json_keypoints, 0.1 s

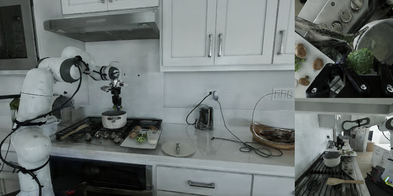R 529 343 213, -1 0 -100, 7 100 0, 54. Camera 50 -806 496, 54 82 -16, 83 -55 -1
{"arm": {"points": [529.7, 343.2, 333.1, 526.4, 305.6, 213.3, 531.5, 379.7, 212.9]}}

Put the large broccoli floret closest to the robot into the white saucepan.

{"arm": {"points": [540.2, 393.7, 331.1, 536.1, 356.8, 211.2, 542.7, 429.9, 211.0]}}
